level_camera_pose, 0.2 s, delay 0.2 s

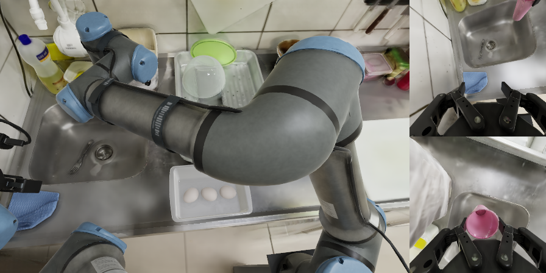R -230 655 474, 1 100 0, 40 0 -92, 74. L -420 567 176, -13 95 27, 98 16 -7, 88. Camera 871, 5 87 49, 100 -6 0
R442664368501600500540500408074 L395642294487595527598516493088

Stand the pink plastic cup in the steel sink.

R434688370501600500537500407034 L395642294487595527598516493087
